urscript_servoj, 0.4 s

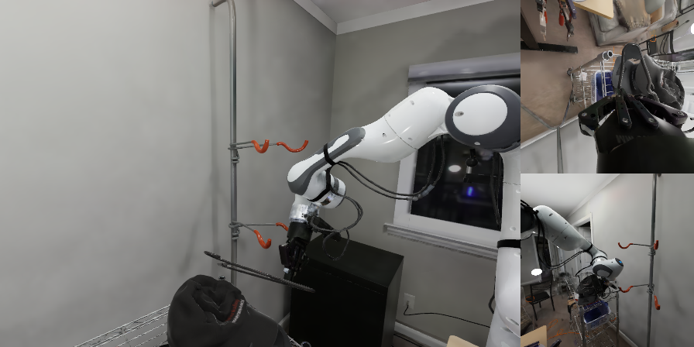R joints -5 6 3 -127 38 114 -19, 480 117 119, -18 58 -80, 11 82 57, 6. Camera 69 654 537, 70 -70 -16, -71 -71 2
servoj([-0.0845, 0.1130, 0.0563, -2.2251, 0.6626, 1.9962, -0.3366])
rq_move(237)

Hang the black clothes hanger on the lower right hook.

servoj([-0.1625, 0.1910, 0.0106, -2.2119, 0.7507, 1.9433, -0.5471])
rq_move(255)
